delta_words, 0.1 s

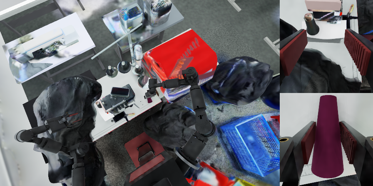R 92 1449 326, -3 100 7, 96 1 27, 34. L -478 1110 91, 54 76 36, 55 0 -83, 56. Camera 1467, 0 97 25, 100 0 0

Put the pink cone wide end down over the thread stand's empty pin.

R up 15 near 2 tipaway 0 close 7 L right 0 open 1
